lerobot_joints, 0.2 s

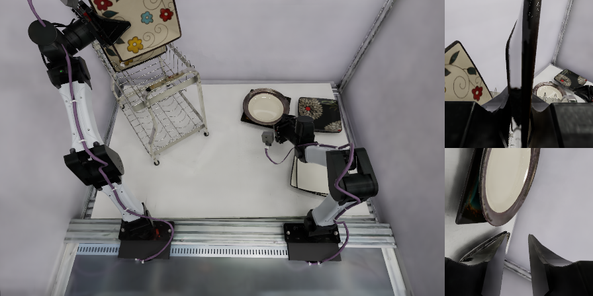R joints 8 95 40 28 -17 -101, 450 -231 118, 80 40 -45, 37 25 89, 28. L joints 20 106 122 17 67 -34, 464 305 551, 65 -74 18, -75 -65 4, 13. Camera -171 15 969, 49 1 -87, 2 -100 -1
{"right_j1.pos": 7.9, "right_j2.pos": 95.3, "right_j3.pos": 39.6, "right_j4.pos": 27.9, "right_j5.pos": -17.0, "right_j6.pos": -101.2, "right_grip.pos": 31, "left_j1.pos": 20.4, "left_j2.pos": 106.1, "left_j3.pos": 122.3, "left_j4.pos": 17.4, "left_j5.pos": 66.9, "left_j6.pos": -33.8, "left_grip.pos": 15}

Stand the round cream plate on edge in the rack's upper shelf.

{"right_j1.pos": 6.9, "right_j2.pos": 100.1, "right_j3.pos": 42.3, "right_j4.pos": 19.7, "right_j5.pos": -17.3, "right_j6.pos": -102.1, "right_grip.pos": 29, "left_j1.pos": 22.5, "left_j2.pos": 109.7, "left_j3.pos": 125.8, "left_j4.pos": 19.4, "left_j5.pos": 69.2, "left_j6.pos": -37.2, "left_grip.pos": 0}
